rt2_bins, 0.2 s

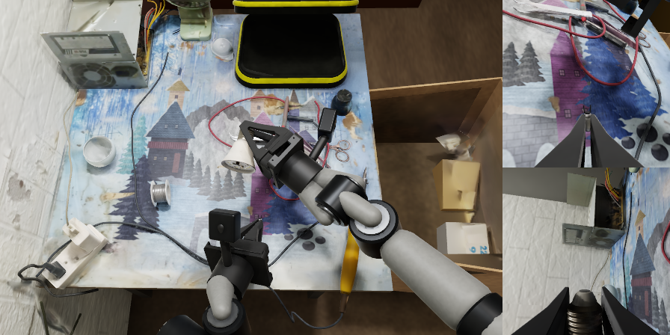R 542 -5 126, 68 73 -5, 7 -13 -99, 25. L 410 -22 34, 83 -35 -43, -22 -92 32, 4. Camera 219 -26 711, 40 2 -91, 2 -100 -2

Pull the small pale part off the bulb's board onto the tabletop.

0 128 128 128 128 128 128 255 128 128 124 142 133 121 255
